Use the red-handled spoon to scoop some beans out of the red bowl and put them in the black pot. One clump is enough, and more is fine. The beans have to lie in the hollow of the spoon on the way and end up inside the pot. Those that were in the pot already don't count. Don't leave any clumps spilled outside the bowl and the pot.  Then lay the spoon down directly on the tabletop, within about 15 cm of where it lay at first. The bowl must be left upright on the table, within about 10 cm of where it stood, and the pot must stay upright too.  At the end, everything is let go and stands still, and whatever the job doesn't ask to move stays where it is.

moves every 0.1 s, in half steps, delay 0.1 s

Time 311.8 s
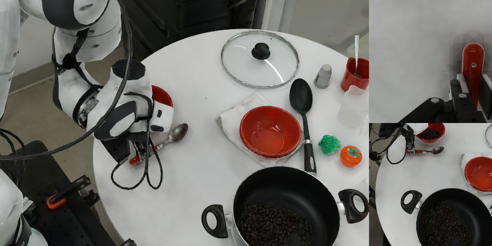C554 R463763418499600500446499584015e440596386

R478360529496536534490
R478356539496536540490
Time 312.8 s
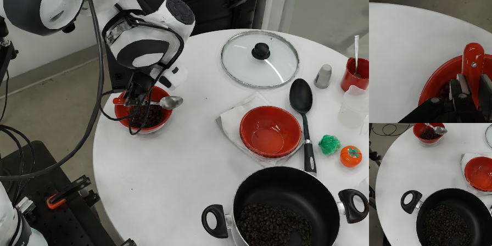C554 R454731441455589508485484598015e437584372

R479474561492526534490
R476474565492528538490
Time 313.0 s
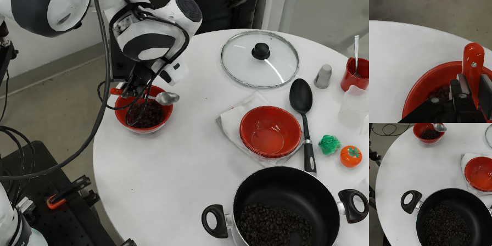C554 R453729446449586510491483598015e439586373

R481476553492524531490
R483474551490524535490
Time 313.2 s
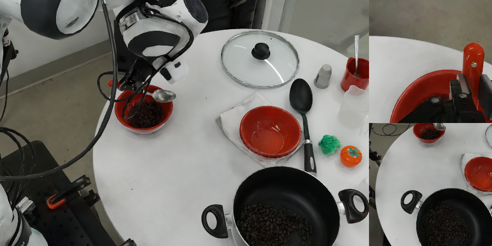C554 R451728449445582513497483598015e441587374

R482472545490526537490
R484474537490522533490
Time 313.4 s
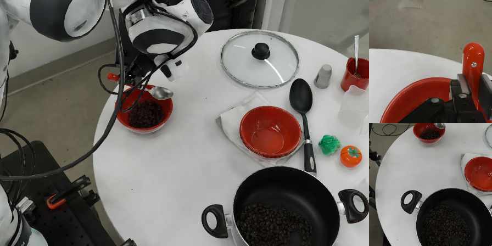C554 R450726454438577516505483598015e443589375

R489472525490524535490
R491468517490528541490
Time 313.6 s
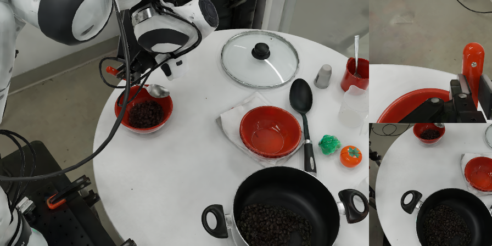C554 R449725456435574519510484598015e445590375

R491464511490530545490
R494462504491532549490
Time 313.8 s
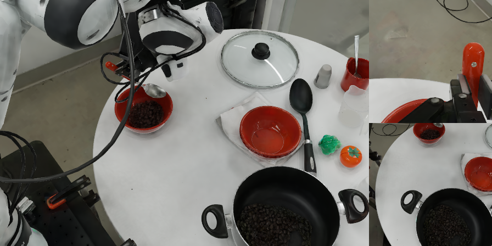C554 R449723458430568523518485597015e447592375

R494462502489532549490
R494462500489530549490
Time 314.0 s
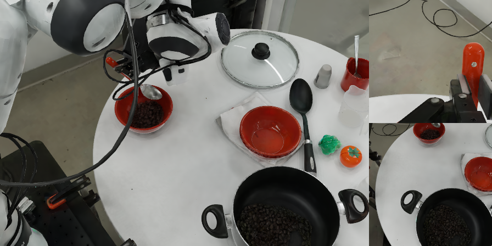C554 R449720459425560529527488596015e449593374

R492468500488524541490
R492472500490518533490
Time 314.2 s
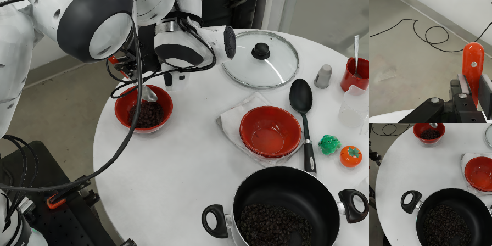C554 R449718459421550536537493593015e452594372

R490480501491510523490
R490484499491504515490
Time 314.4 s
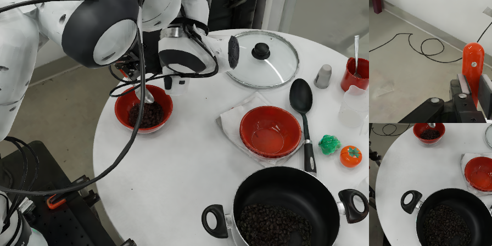C554 R449717459420546539541494591015e454595372

R490486497491502511490
R490486497490500509490
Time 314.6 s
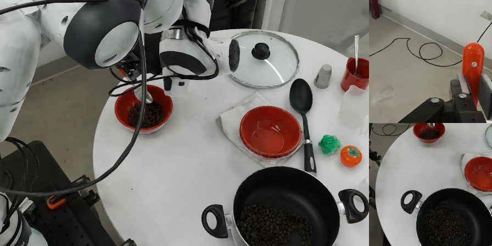C554 R449717459420545539541495591015e454595372

R490488495490500509490
R492488494490500509490
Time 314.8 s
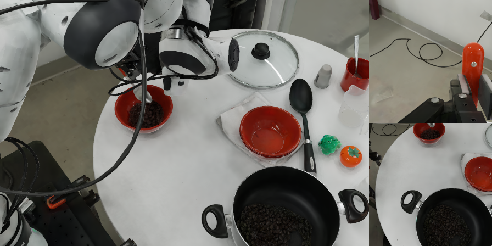C554 R448716460420545539542496591015e454595372

R494490494492500506490
R498494494494498504490
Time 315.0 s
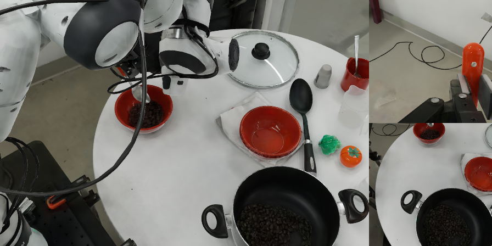C554 R448715460419544539542498591015e454595372

R500498494
R500500492
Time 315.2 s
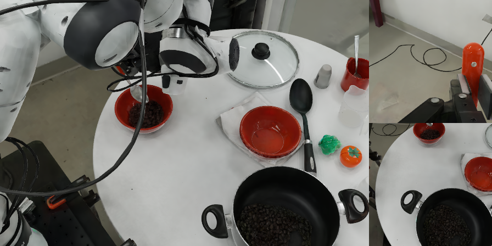C554 R448715460418543538542499591015e454595372

R502504492
R502504492
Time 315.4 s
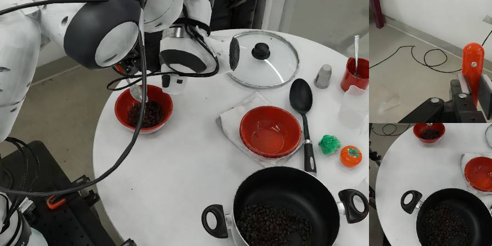C554 R448715460418543538542500591015e454595372

R502504494
R502502496
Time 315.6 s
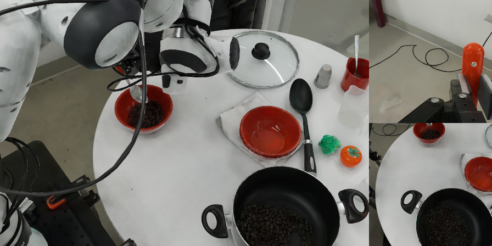C554 R448715459418543537542500591015e454595371

hold
hold
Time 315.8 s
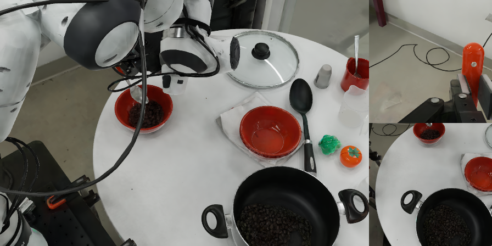C554 R448715459418544537541500591015e454595371

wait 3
R500512500500500502490
R502522498502500504490
R506542498504500508490
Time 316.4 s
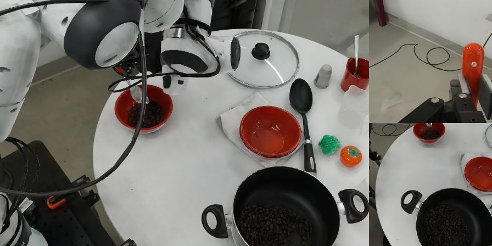C554 R448715459418543537541501591015e454596372

R510558497507500512490
R514566497509500514490
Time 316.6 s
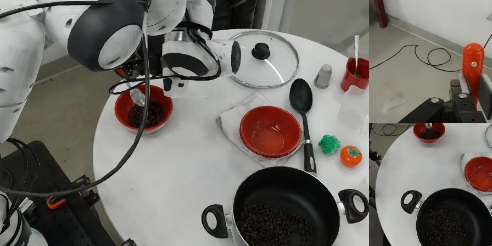C554 R448718458417542537542502591015e456597372

R514570499511500515490
R512558501513500517490
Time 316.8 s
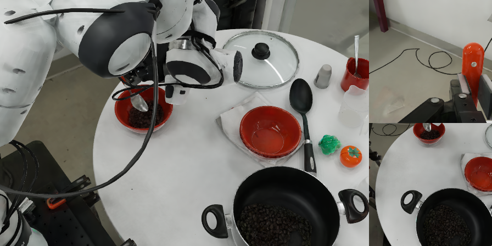C554 R449722457416539537542503591015e459602373

R508544504515500517490
R502528508515500515490
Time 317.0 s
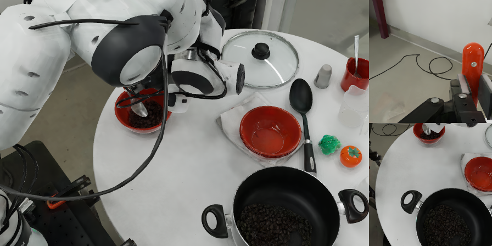C554 R449727457414533539542503591015e463608374

R499518510515500515490
R491508515515500515490
